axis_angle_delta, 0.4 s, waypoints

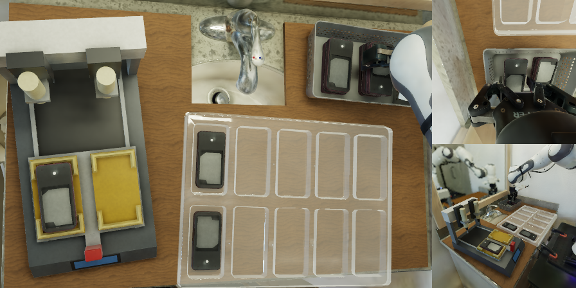R 688 -293 53, 0 0 -100, 1 100 0, 69. Camera 435 236 868, 8 -23 -97, 6 -97 23

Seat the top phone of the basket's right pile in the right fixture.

position: -0.1 0.1 0.5; rotation: 0.24 0.28 0.93 0.4; gripper: 1.6
